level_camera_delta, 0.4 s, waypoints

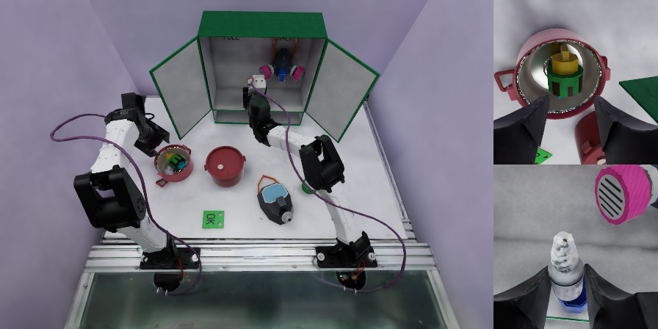R 22 672 720, -6 -2 100, 100 -1 6, 34. L -326 706 480, -13 92 38, 55 -25 79, 52. Camera 850, 0 87 49, 100 0 0

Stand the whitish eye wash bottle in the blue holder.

R505510505500501499466 L500500500500500500499
